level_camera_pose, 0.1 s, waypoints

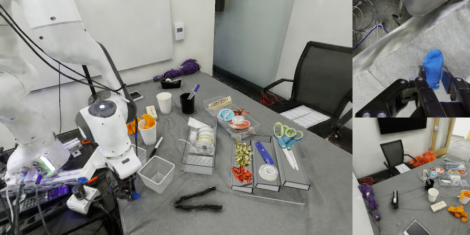R -195 578 387, 1 100 -5, 13 4 99, 28. Camera 628, -4 57 82, 100 7 0
R451645347501600495513504599028

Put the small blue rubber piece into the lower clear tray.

R448641351500600500514500599027
